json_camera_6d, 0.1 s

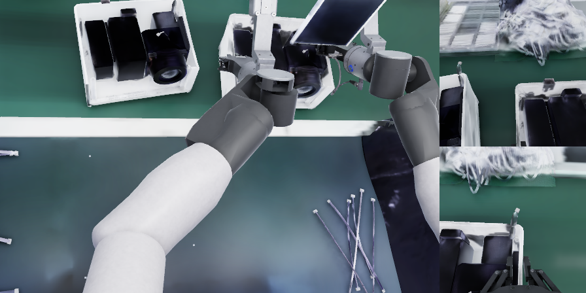R 237 -233 998, -25 -39 89, 97 -3 26, 14. L 28 -188 930, -23 -41 88, 97 -2 24, 6. Camera 877, 23 -38 -90
{"right": {"position": [0.237, -0.233, 0.998], "rotation": [0.075, -0.919, -0.388, 0.966, -0.029, 0.255], "gripper": 0.014}, "left": {"position": [0.028, -0.188, 0.930], "rotation": [0.081, -0.913, -0.400, 0.969, -0.021, 0.245], "gripper": 0.006}}

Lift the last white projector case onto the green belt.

{"right": {"position": [0.235, -0.235, 1.001], "rotation": [0.078, -0.916, -0.393, 0.965, -0.029, 0.260], "gripper": 0.000}, "left": {"position": [0.025, -0.188, 0.936], "rotation": [0.086, -0.912, -0.400, 0.968, -0.020, 0.252], "gripper": 0.000}}
